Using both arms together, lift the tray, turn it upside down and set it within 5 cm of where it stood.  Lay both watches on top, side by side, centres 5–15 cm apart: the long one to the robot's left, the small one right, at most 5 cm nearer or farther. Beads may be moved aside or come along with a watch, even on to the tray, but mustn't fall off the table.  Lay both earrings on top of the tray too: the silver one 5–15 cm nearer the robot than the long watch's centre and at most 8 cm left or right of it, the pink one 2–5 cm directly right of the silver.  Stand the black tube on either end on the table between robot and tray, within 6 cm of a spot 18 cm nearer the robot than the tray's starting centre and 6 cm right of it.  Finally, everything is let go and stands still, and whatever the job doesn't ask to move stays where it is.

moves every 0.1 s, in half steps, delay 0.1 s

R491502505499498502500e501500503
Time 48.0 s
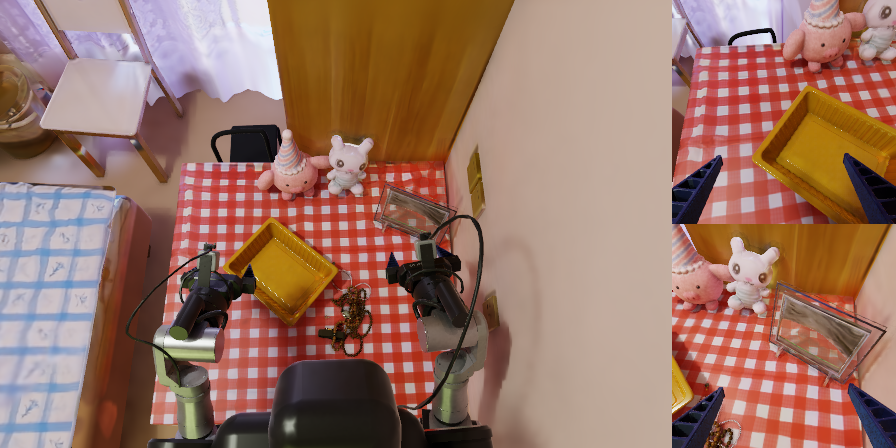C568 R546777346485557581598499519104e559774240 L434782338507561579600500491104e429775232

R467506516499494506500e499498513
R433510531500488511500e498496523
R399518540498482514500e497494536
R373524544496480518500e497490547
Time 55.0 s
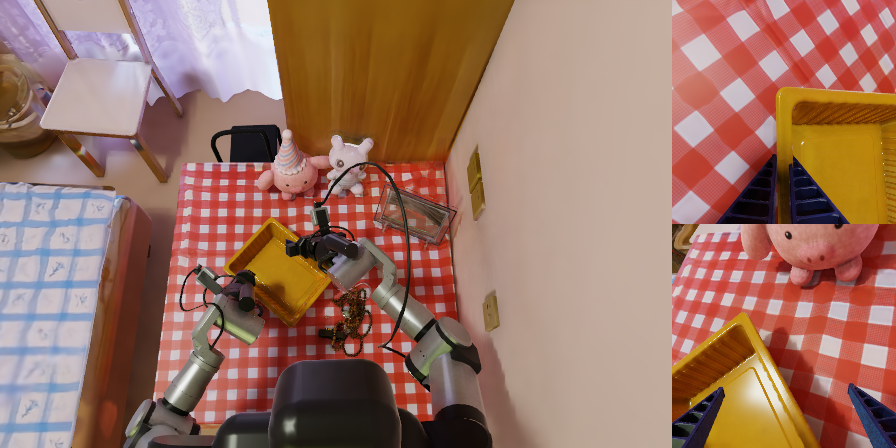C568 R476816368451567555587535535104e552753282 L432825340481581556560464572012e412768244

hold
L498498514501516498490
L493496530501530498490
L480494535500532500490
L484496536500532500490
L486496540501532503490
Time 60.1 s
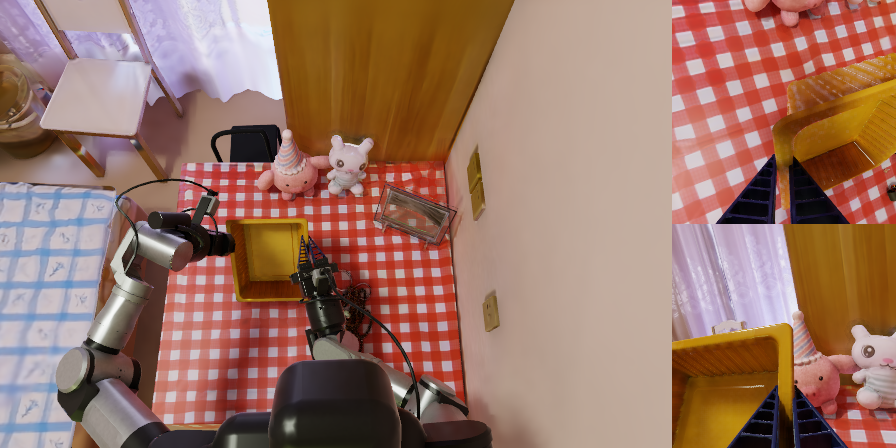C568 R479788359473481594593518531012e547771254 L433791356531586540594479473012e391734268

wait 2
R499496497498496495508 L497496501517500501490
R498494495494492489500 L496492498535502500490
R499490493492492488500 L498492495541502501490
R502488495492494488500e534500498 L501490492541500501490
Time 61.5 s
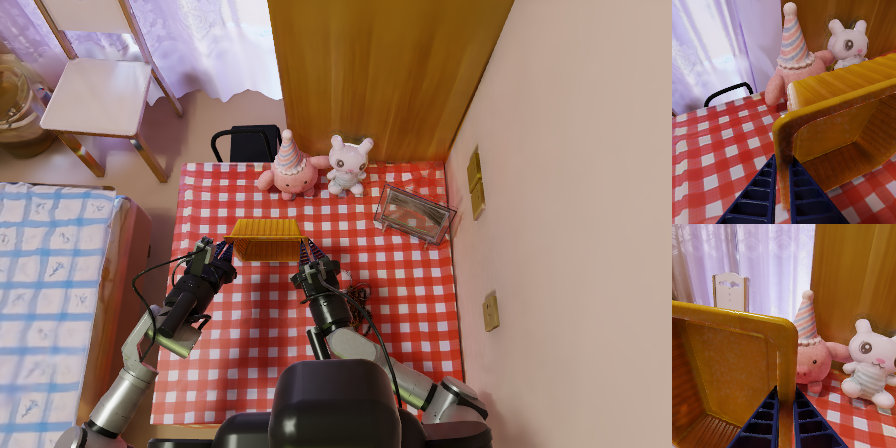C568 R479787356464502593593496536013e558771253 L433786355531538587593506465012e387751233

R497516492494504484500 L493532490538498499490
R494520493493506486500 L493534492539498502490
R494528493494506489500e489494519 L493542492537496501490
R494532493495506487500e488494523 L493548492537496501490
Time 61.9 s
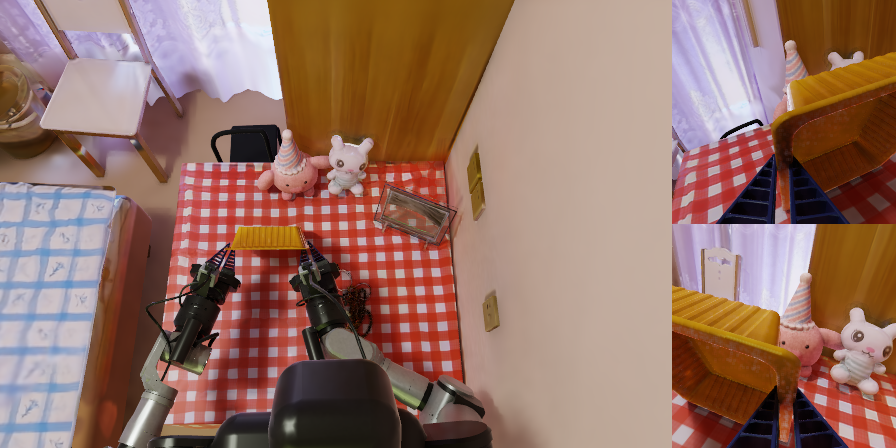C568 R480792355469511594594486532013e556771254 L434790353530507595593519469012e400763224

R494534484497504488500 L494552484519496502508
R496534474498504495500 L493552477500494504500
R498532466500504496500 L497544468494492508500
R499534462501506494500e492502494 L498542462494490508500
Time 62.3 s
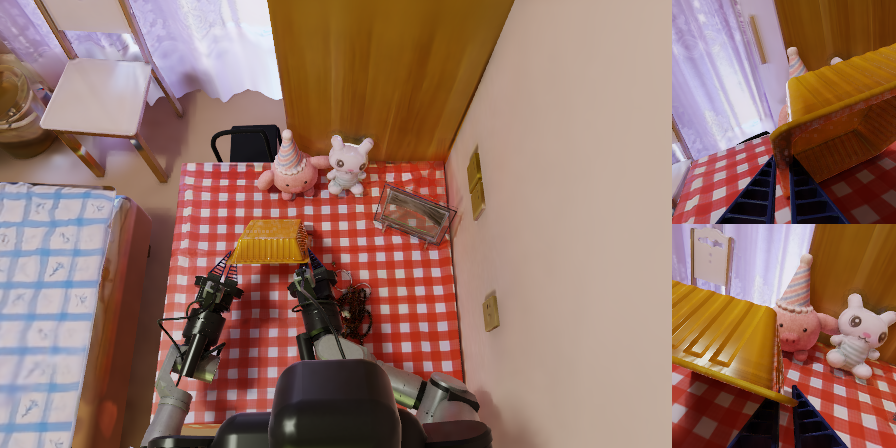C568 R479799352474515595593479529012e554771255 L433798350528496596593525474013e409768222

R498532462501506494500e487502499 L498540460495488506500
R496530465502504495500 L498540462495488506500
R496520474501504498520 L497526477496494505500
R495512482498502499520 L497512492
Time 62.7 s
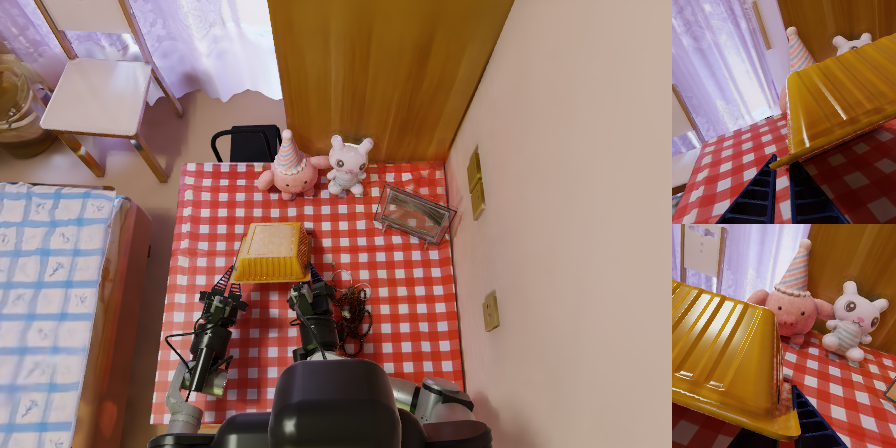C568 R480806345479515597594475525016e552772253 L433805343522500598593530479013e415770216

R499516464499500502512e503500497
R500530441498500504500e508504486
R517528442499510513500 L499504497
R538522456496524523500 L500506496499498502500
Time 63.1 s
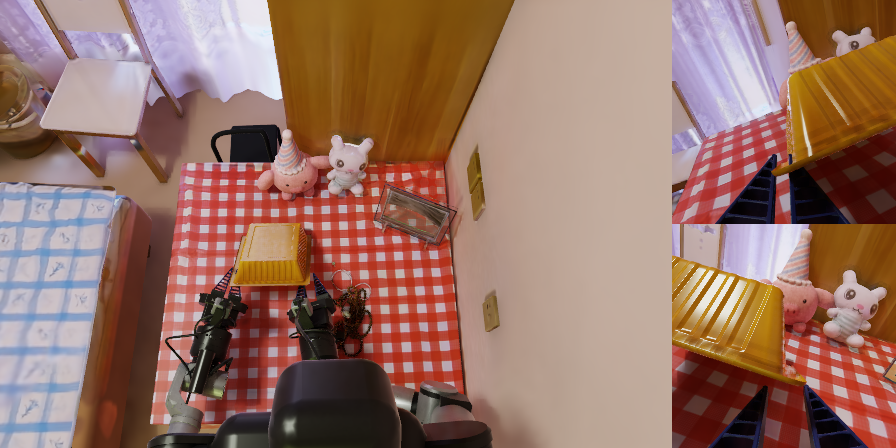C568 R481810337481515597595478522031e551772251 L433806342521501598593531479012e416770215

R561512472497534527493 L501516487496494505500
R572502486500540529493 L500524480494492508500
R568484500503536523495e494500499 L500532476492490512500
R554472507501528518500e501498512 L498538475490490513500
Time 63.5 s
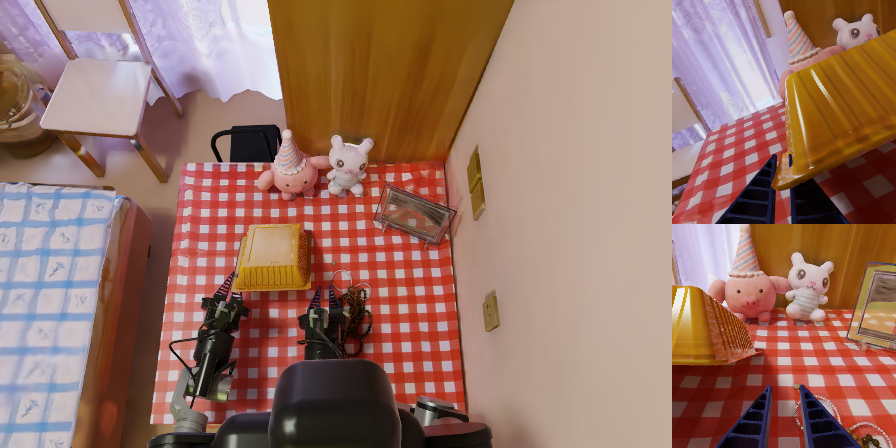C568 R492812333499514599600494502025e549774244 L433808340519504598592534481012e418771213

R528456515502516510500 L499542473490488513500
R515454520502508505500 L498542475490486513500
R507470514 L499546478491486511500
R502486505 L496546479491486511500
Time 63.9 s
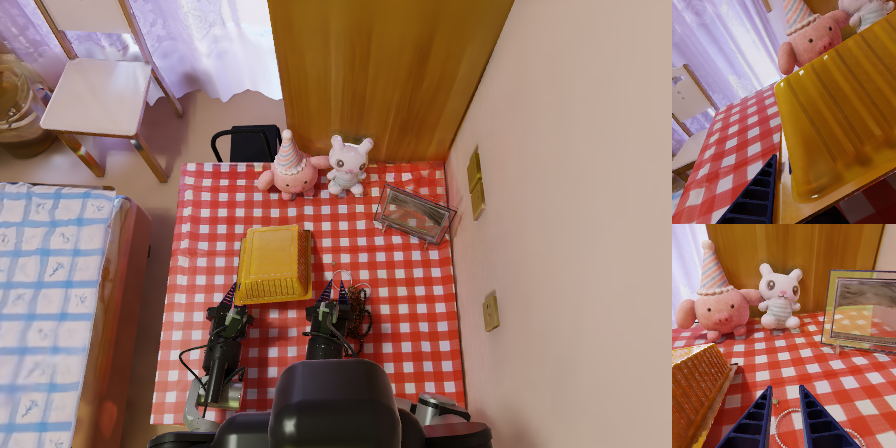C568 R500806334512514598599501488024e550773246 L434816336510512599589543486012e428772208

R497496501e503494523 L497536481493492486518
Re504494526 L498526486496496461518
R495494502 L498520484496502456534
R496498500 L506518481496508456524
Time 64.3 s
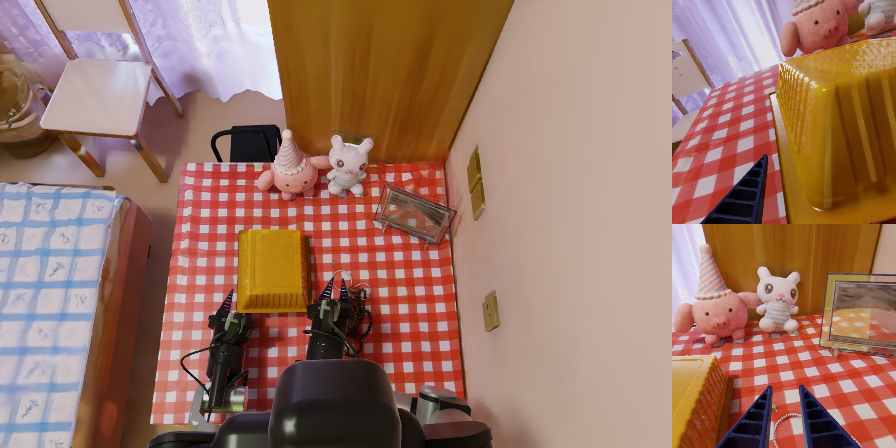C568 R501804335513514598599501487024e551773249 L433823332505516599594534490027e431772207

L505520478493512466530
L506524476492516474518
Re502494521 L506524472491518485512
Re503494523 L504526467491518496500
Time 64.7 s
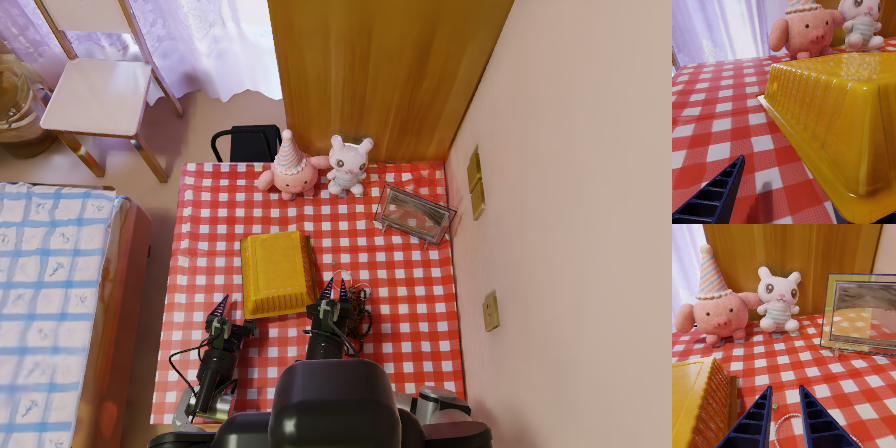C568 R501804335512514598599502487024e551773249 L434827328517517597598507482066e418770209

L506524463489514500500
L506524463488510501500
L505518460488506501500
L505514460488504501500
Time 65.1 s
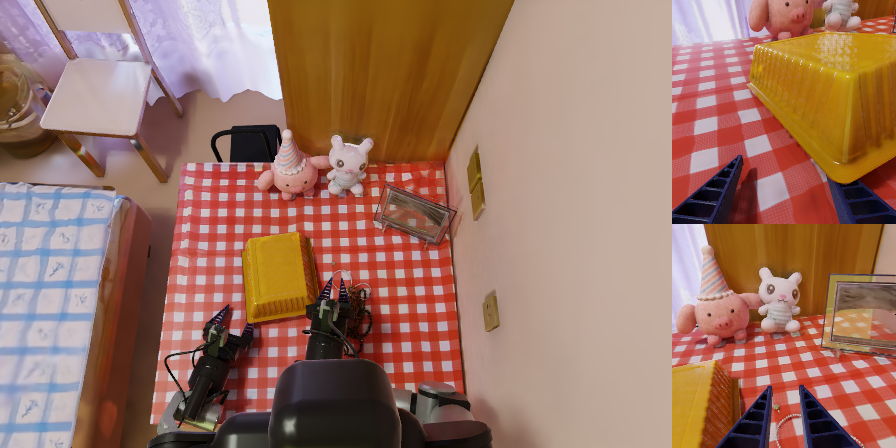C568 R500804335512514598599502487024e551772252 L434832320527525593595505470069e409765208

L504508456488504501500
L505504454490504502500
Re500496515 L506500452490506502500
Re500496515 L507498450490508502500
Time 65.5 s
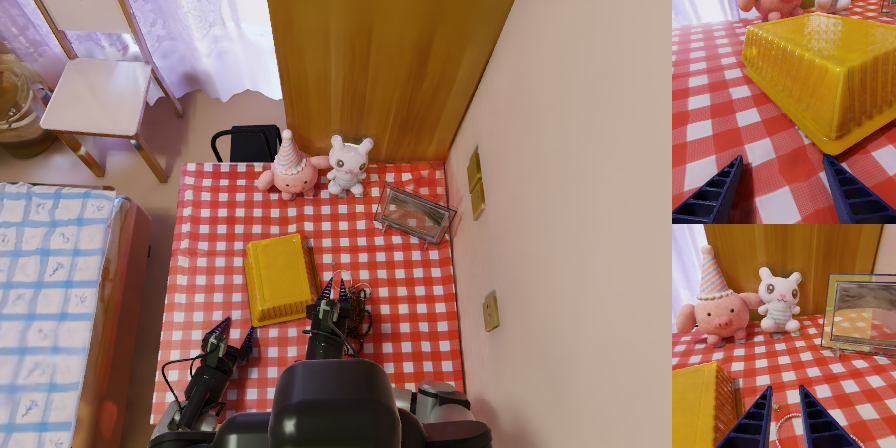C568 R500804335512514598599502487024e551772252 L434834312530533590594505467069e405761203

L505486454487510499496
L505476459482510496500
L504452476479512502484
L508436486478514505486
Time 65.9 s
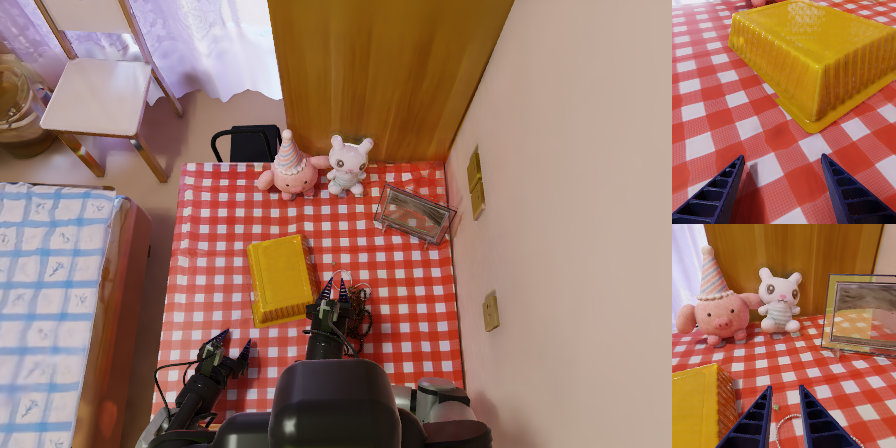C568 R500804335512514598599502487024e552771254 L434831303536543583592501460064e396752199

L507420499478516510479
L507418503477516512486
L508446506489510506492
L509476504
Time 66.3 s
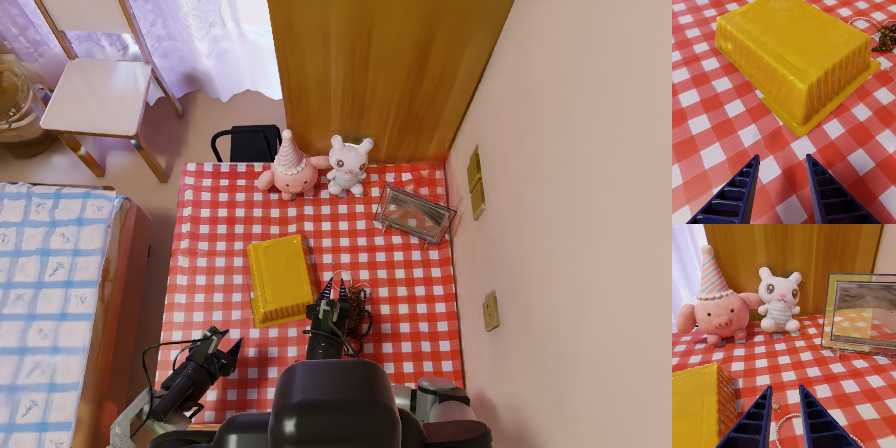C568 R500804335512514598599502487024e551771254 L435817302540558571587500451041e383738203

L501500498
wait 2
R502500501498502499500e498500499
R507504503494504499500e498500499
R515506507489506500500e499500497
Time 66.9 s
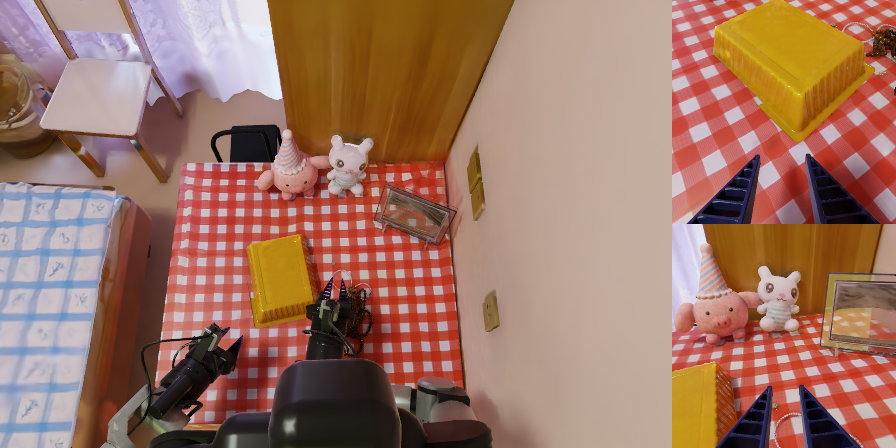C568 R501804335513515598599501487024e551771254 L435816302540559570587500450040e382737204

R525510509484510497500e500502496
R531514509479512497500e501502494
R534516511474512499500e501502494
R536516512471512500500e501502492
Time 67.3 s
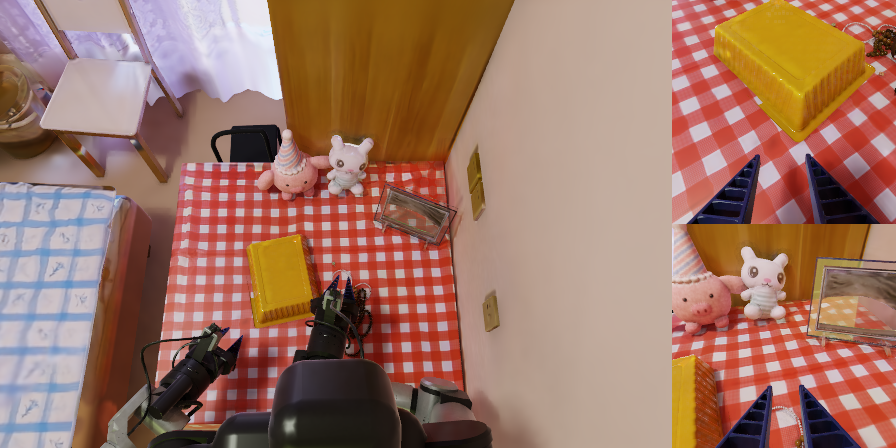C568 R505807337519527594598497481024e552772253 L435816302540559570587500450040e382737204

R537514510469510501500e501502492
R537514510467508505500e502502490
R537510510466504507500e505504489
R537504510468500508500e505504489
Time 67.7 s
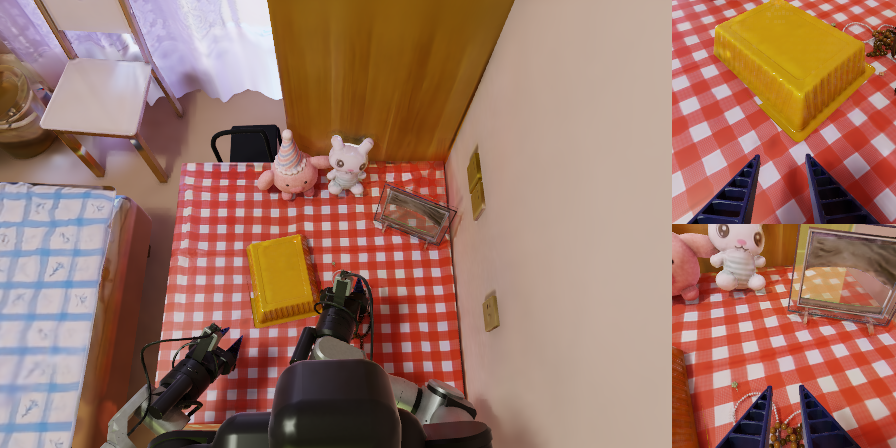C568 R512810339524545586597492477024e552772252 L435816302540559570587500450040e382737204

R535496509471498511500e506504487
R535488509475496513500e506504487
R536480512480492515500e507504485
R539472515484488515500e509504484
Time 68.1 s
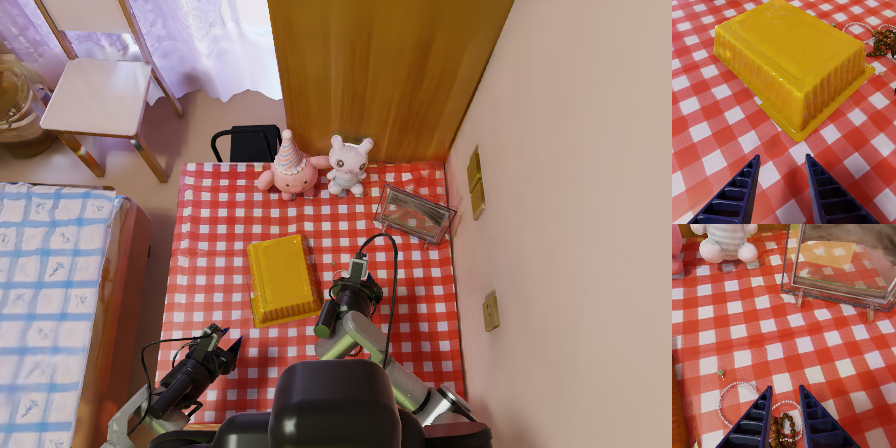C568 R518810341518564574598493482024e553772250 L435816302540559570587500450040e382737204

R541462516490486513500e509504484
R544454515496484514500e507504484
R546448514501484512500e508504482
R553444515507486508500e510502483
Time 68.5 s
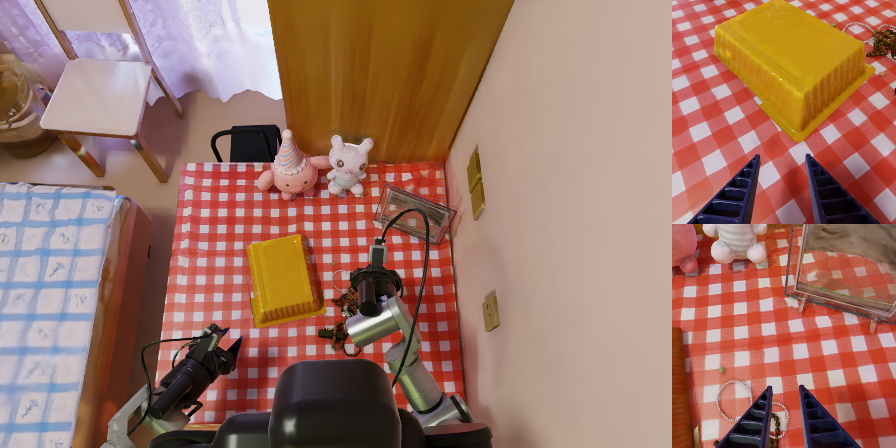C568 R525803343503572570600501495024e555773247 L435816302540559570587500450040e382737204

R552440512511484505500e509502484
R553440509512486503500e507502484
R552440506514488502500e507502485
R549446502514488498500e507502484
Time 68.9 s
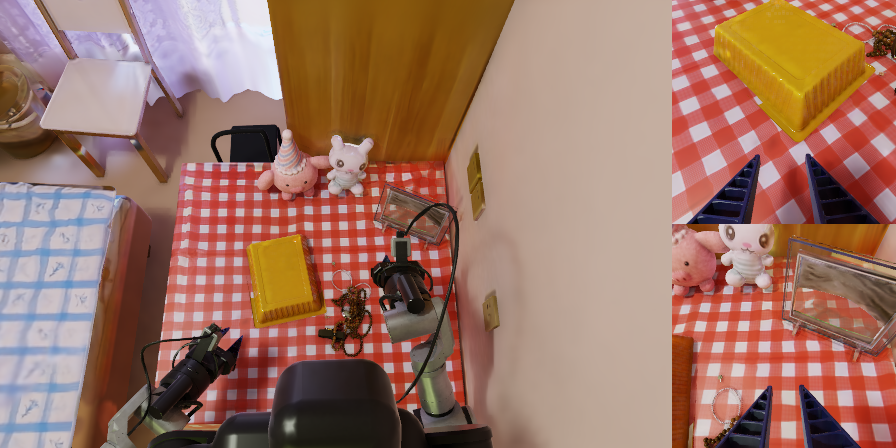C568 R534791346491567574600505508024e557773244 L435816302540559570587500450040e382737204

R547450499515490496500e507502485
R540456498513492495500e504502486
R535466496511494496500e503502488
R526474496508496497500e502500490
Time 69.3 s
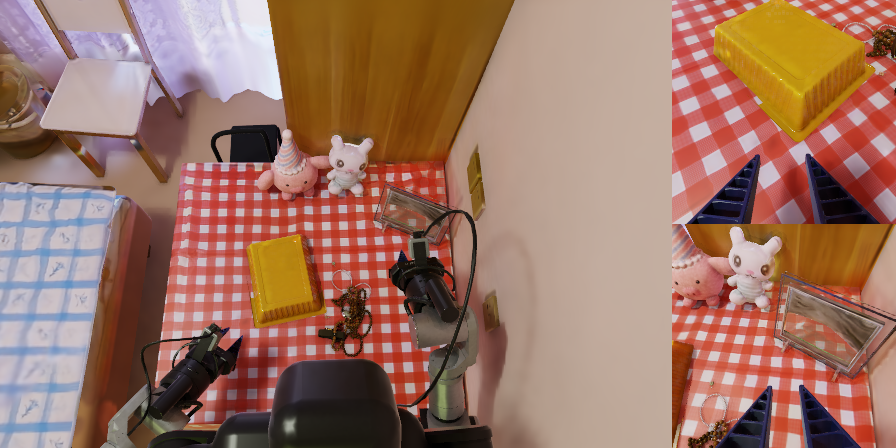C568 R542780346486560579599501517024e558774242 L435816302540559570587500450040e382737204

R517486497e501500492
R507496499e500500496
hold
hold
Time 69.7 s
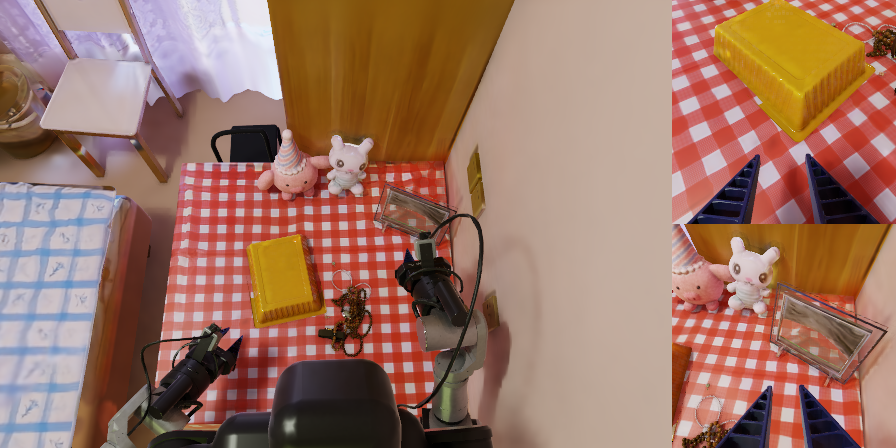C568 R546777346485557581598499519024e559774241 L435816302540559570587500450040e381736206

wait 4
L537504501496520509500
L573510504490540517500
L592504511491550520500
L590506510491552520500
L589508507491552520494
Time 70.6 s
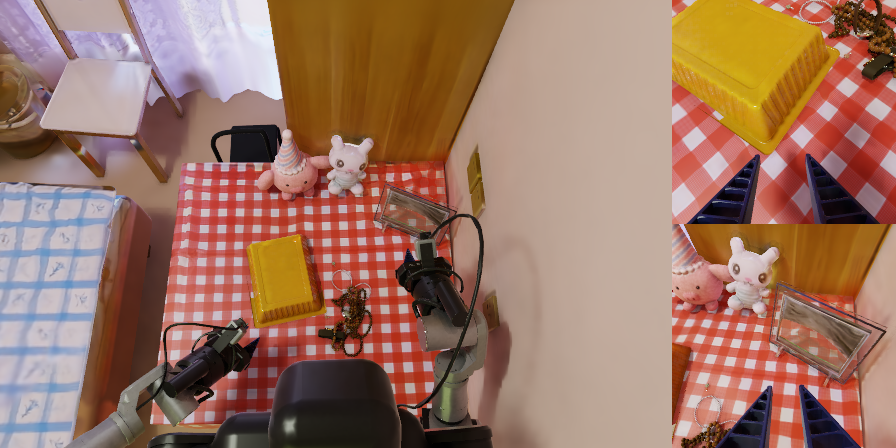C568 R546777346485557581598499519024e559774241 L449819302550568553570504429040e378735223

L584508509492550523494
L585508510490550522495
L586506513491550520500e549508630
L584508514493550521500
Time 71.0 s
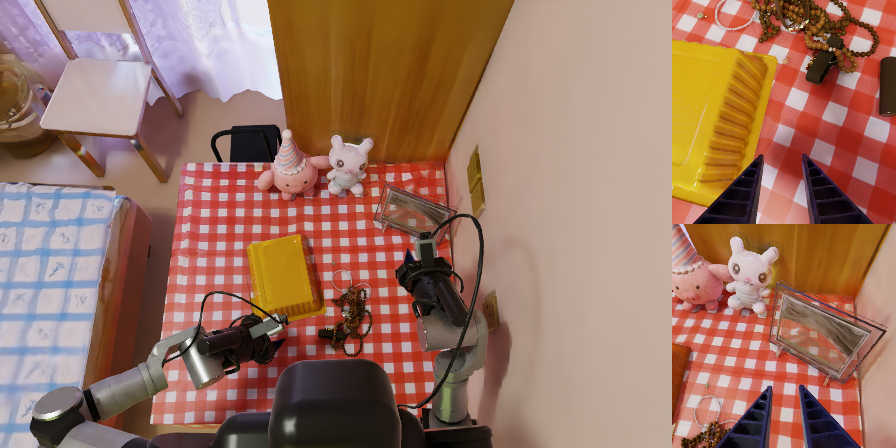C568 R546777346485557581598499519024e559774241 L467821303554580528540505408034e382737249

L582510513493550521500
L582510513491550520500
L579510514490548522495
L547504512496528514500
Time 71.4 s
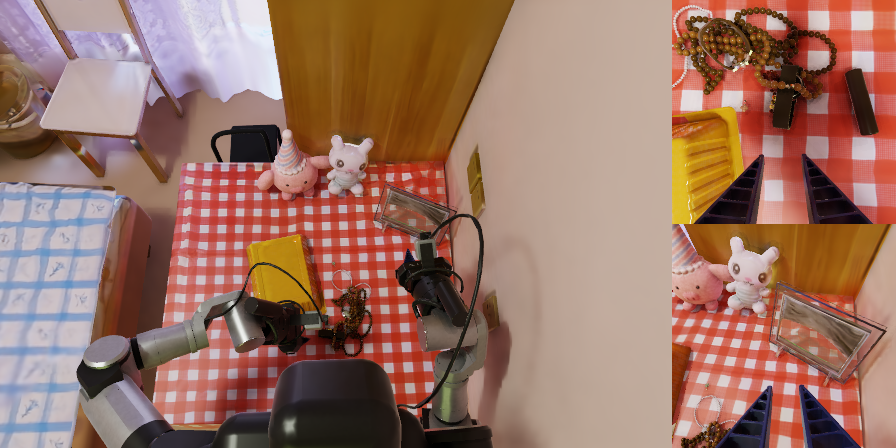C568 R546777346485557581598499519024e559774241 L484824303547588503503501400033e397739271

L512500512500508504500
L491504505
L497500503
hold
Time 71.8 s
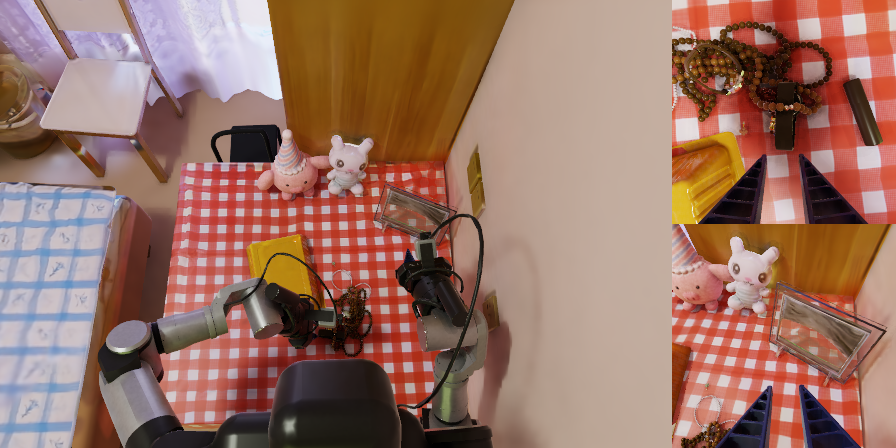C568 R546777346485557581598499519024e559774241 L488824304544590498496500400029e405740277

hold
L509530500502504501495
L520564496502510501495
L519562491499506502500
L512542497
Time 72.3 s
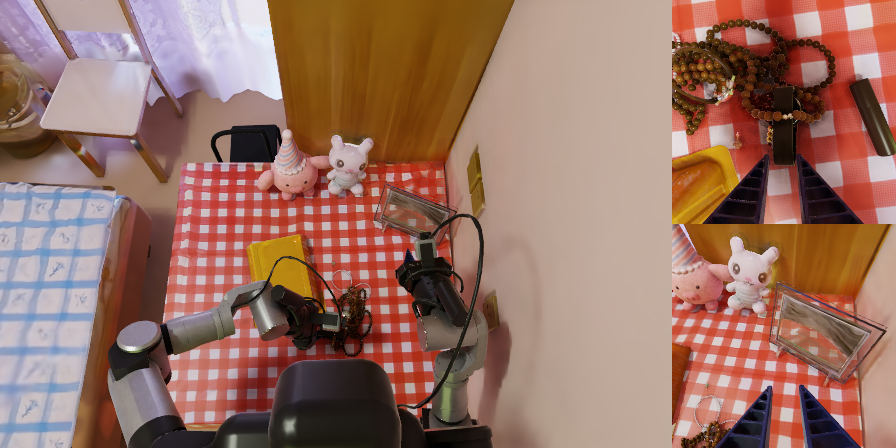C568 R546777346485557581598499519024e559774241 L491831304544590497491501400025e408743277

L508518501500500500475
L503506499498500499475
L500502500498500499480
L500500500500500500480
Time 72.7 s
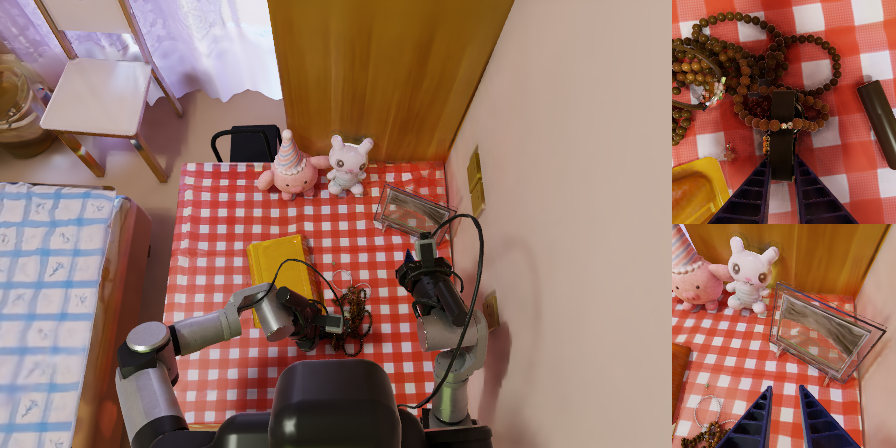C568 R546777346485557581598499519024e559774241 L492835304543590496491500400020e411745277

L499500502500498500481
L499488497502498510483
L497478492502496521484
L495468487502496534484
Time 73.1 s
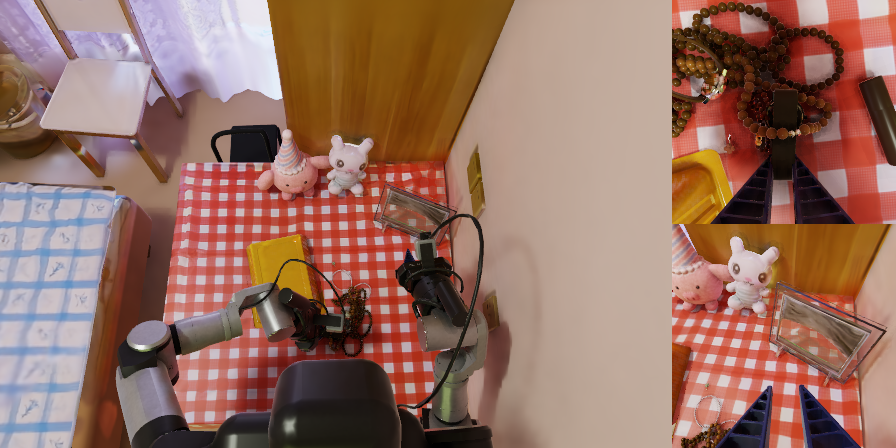C568 R546777346485557581598499519024e559774241 L491834304538592498493500400017e412744279

L489466486504496544490
L485470489504496546490
L478476490503494547490
L471484496502492549490
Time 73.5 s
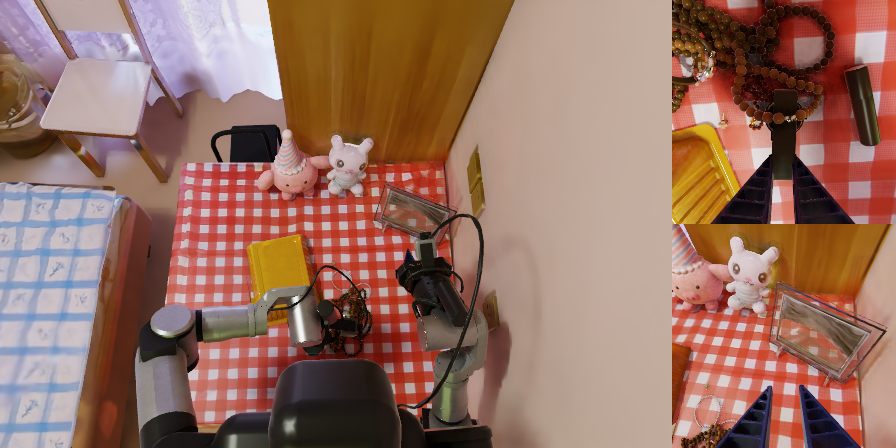C568 R546777346485557581598499519024e559774241 L488829301513599500497500400017e422740285

L473486497500494548490
L471488500500492548490
L471488502500492548490
L468482503500494529490
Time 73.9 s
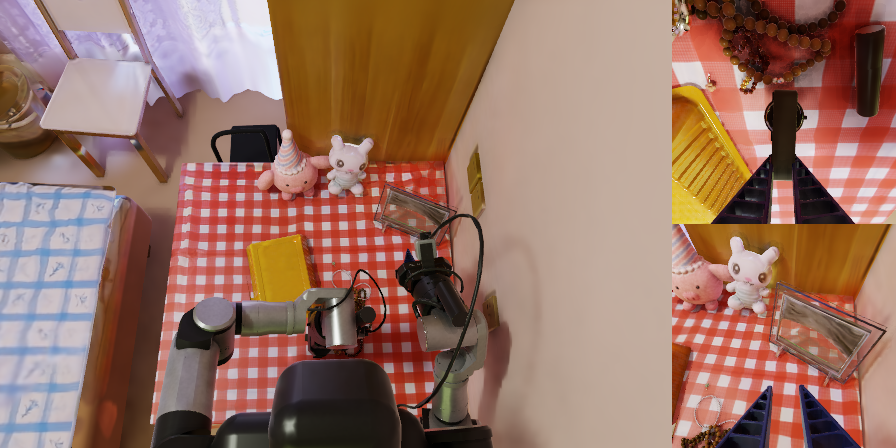C568 R546777346485557581598499519024e559774241 L483826299477597500502500400017e441738289

L466474507500496509490
L471460507e473450525
L486448502e483438528
L492466507
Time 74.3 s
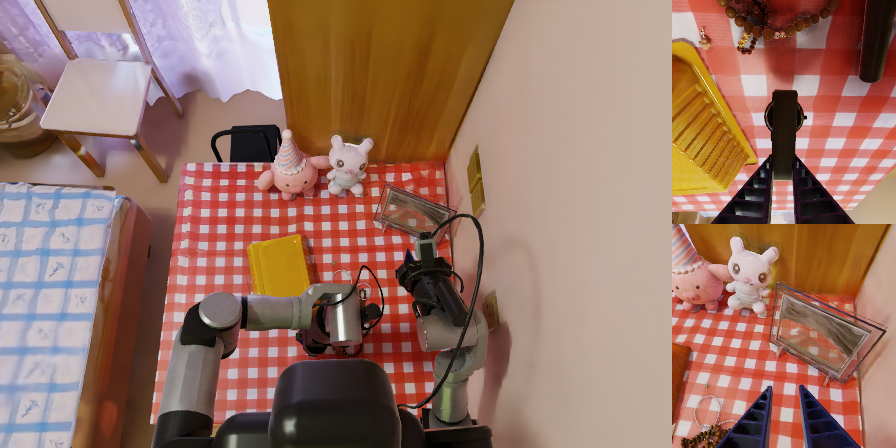C568 R546777346485557581598499519024e559774241 L476819300466594497506500400017e444734291

L497490503
hold
hold
hold
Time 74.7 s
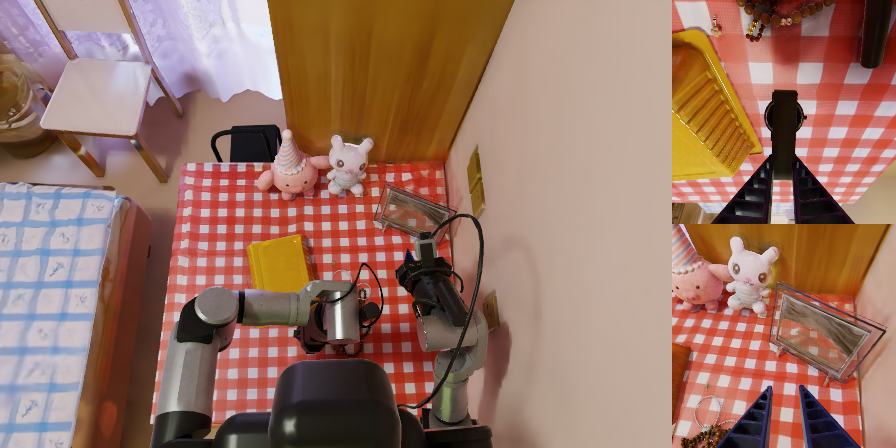C568 R546777346485557581598499519024e559774241 L475816300465594499505500400017e441729293

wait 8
L491490520508482486490
L480480539518462475490
L473474549522456470490
L481476542520458470490
L476478548520456470490e411478484
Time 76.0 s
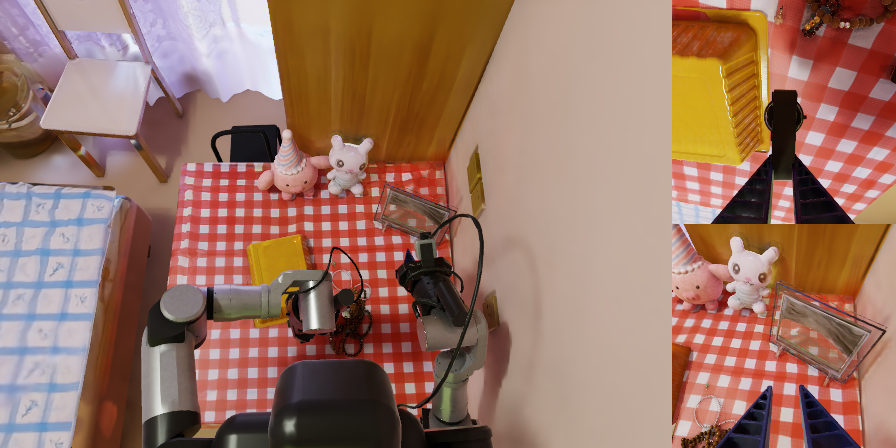C568 R546777346485557581598499519024e559774241 L472813307479598503528509404017e430726293

L474482554520456470490e412482476
L467492564520456470490
L463500567520456470490
L454510578520456470490
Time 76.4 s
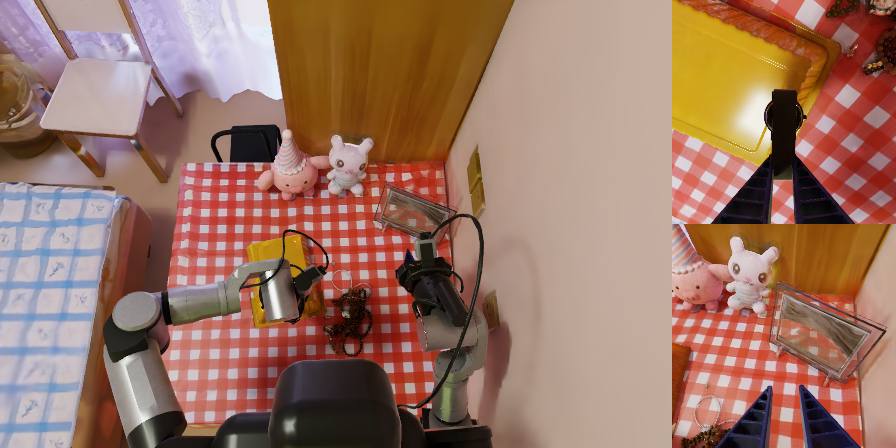C568 R546777346485557581598499519024e559774241 L467810318498599514559512420017e412723288

L453518584520456470490
L446522590520452470490
L445522589520454470490
L449528578515466481490
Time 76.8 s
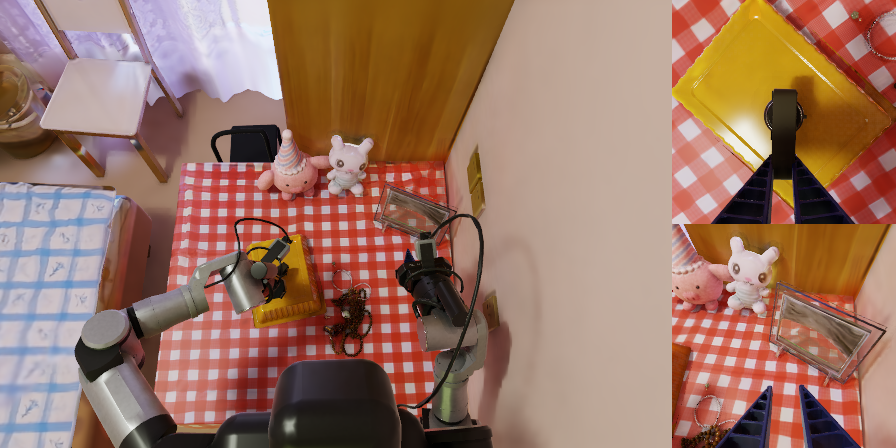C568 R546777346485557581598499519024e559774241 L457813338514593533586505448017e399726280

L454536567509476489490
L477530540505488494490
L486526516
L498514504500500500522
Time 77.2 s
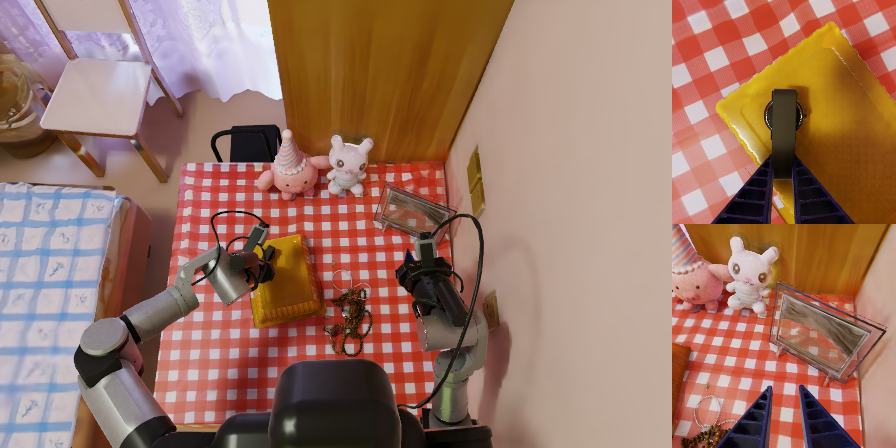C568 R546777346485557581598499519024e559774241 L449818348516590541592501461017e398730277

L497506501500500500522
L497502501500500500518
hold
hold
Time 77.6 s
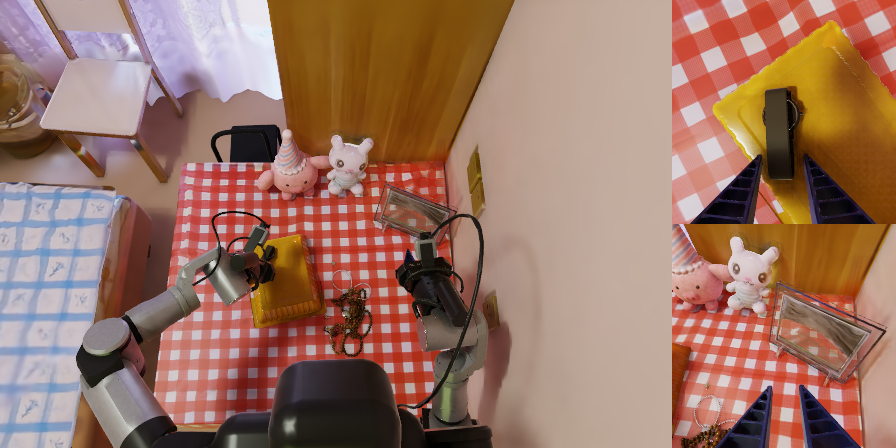C568 R546777346485557581598499519024e559774241 L450820349517590541592501461037e398731277

hold
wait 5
L506466501
L513432501
L566448510503508499492
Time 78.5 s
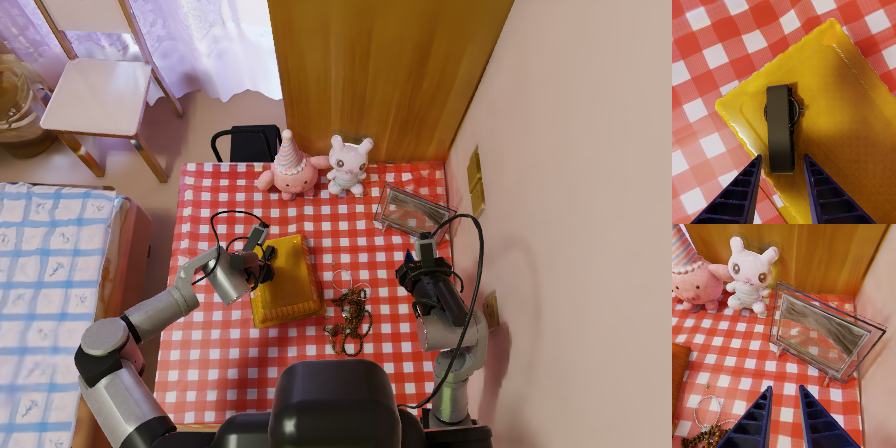C568 R546777346485557581598499519024e559774241 L449819348516590540592501462037e398730277

L613490512503514499492
L635518506499516497487
L622520511501512498491
L609538512502510501493
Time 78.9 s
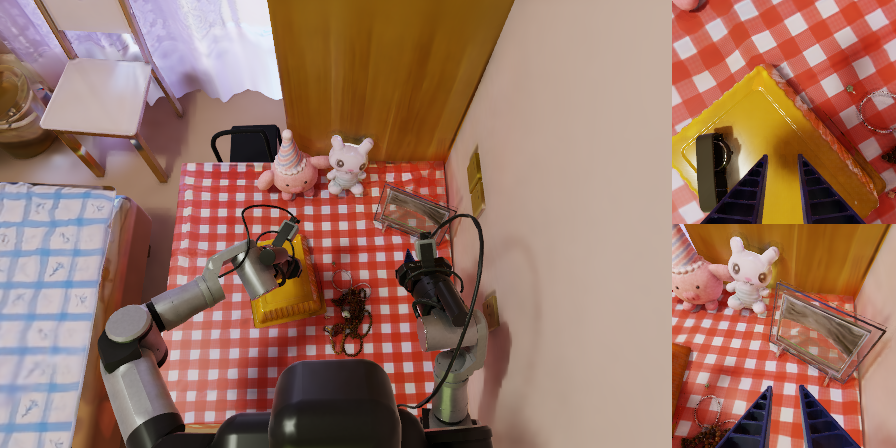C568 R546777346485557581598499519024e559774241 L472814350521590539589500454025e410732284

L601556508500510500500
L588572509500508500500e599548503
L583580511502508501500e605548495
L547552503
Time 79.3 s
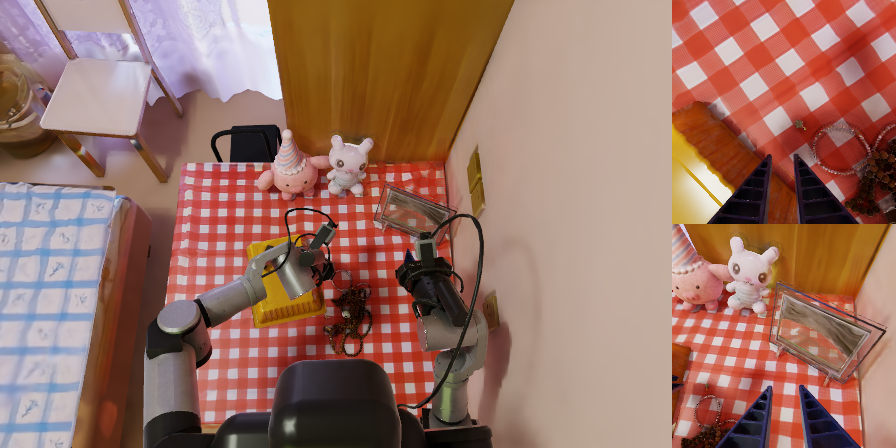C568 R546777346485557581598499519024e559774241 L493826352525589538585500447021e428739287

L507518503
L490500507
hold
hold
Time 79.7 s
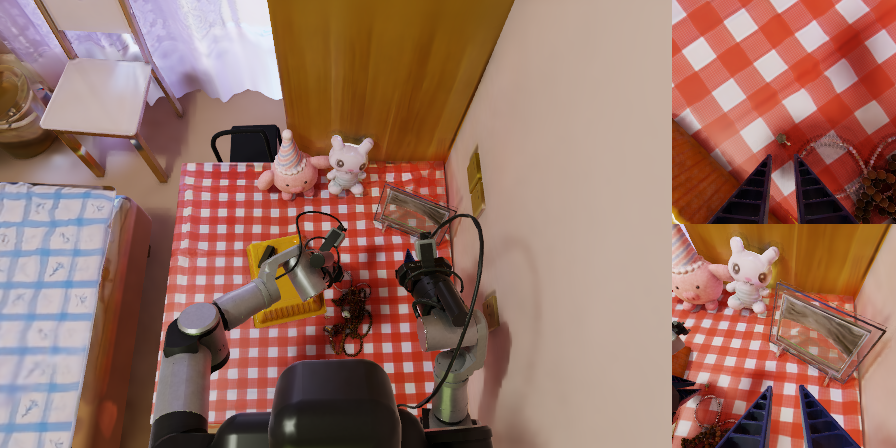C568 R546777346485557581598499519024e559774241 L497831352525589538584500446021e435742287

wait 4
L501504503
L503508503
L505510504
L505508502
L505508504
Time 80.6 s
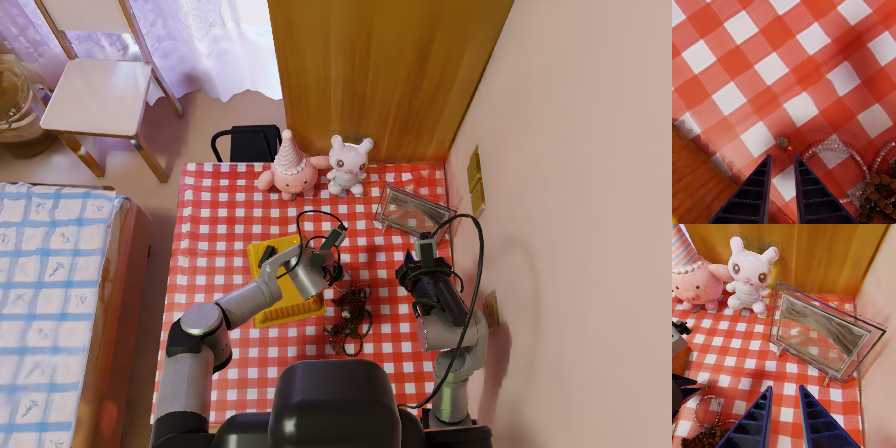C568 R546777346485557581598499519024e559774241 L497832353524589538584500446021e437742287

L505510504
L505510504
L503506503
L503508503
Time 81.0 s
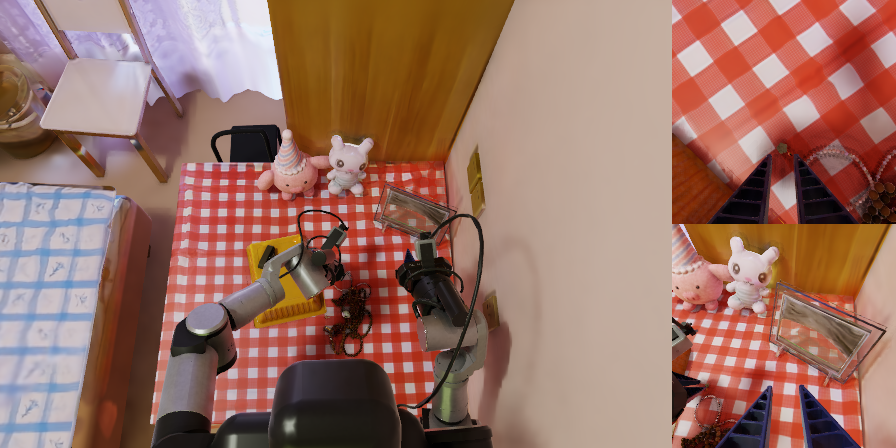C568 R546777346485557581598499519024e559774241 L498833354524589538584500446021e439743286

L503510503
L502512501
L501512498
L501512498
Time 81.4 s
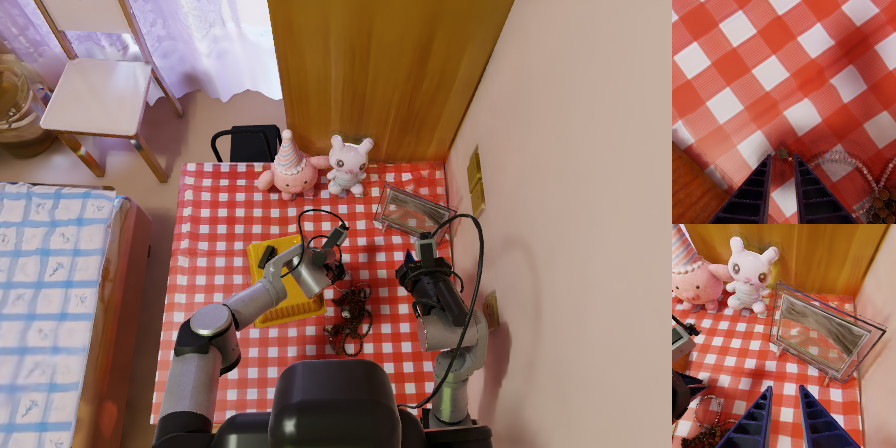C568 R546777346485557581598499519024e559774241 L498835355524589538584500446021e441743286

L501512498
L501512498
L499512497
L499512497
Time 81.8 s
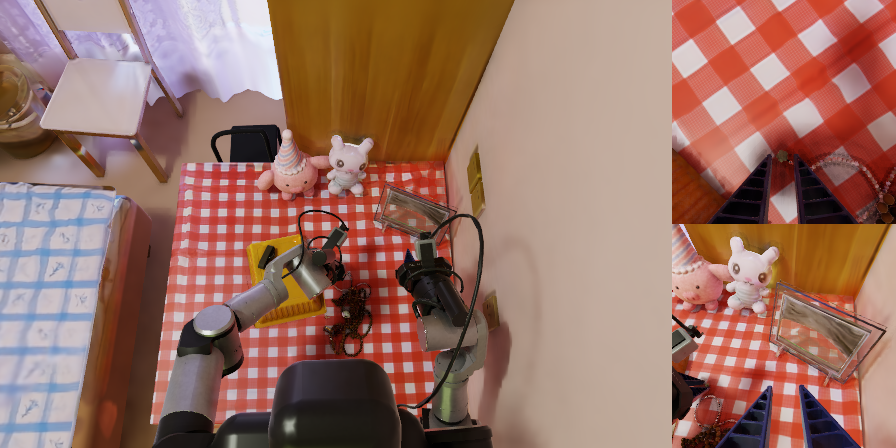C568 R546777346485557581598499519024e559774241 L498836355525589539584500446021e443744286

L499512497
L500500500
L500500500500500500500
hold
